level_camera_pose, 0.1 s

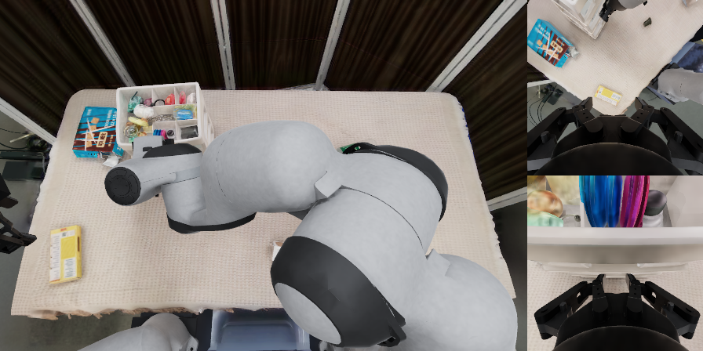R -261 756 314, -4 88 48, 100 0 9, 41. L -470 540 109, 1 100 -1, 63 -1 -78, 85. Camera 844, 0 94 35, 100 0 0
R435689329496588548600500509041 L383635277501600499563499422085

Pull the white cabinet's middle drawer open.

R435689329496588548600500508064 L383635277501600499563499423085
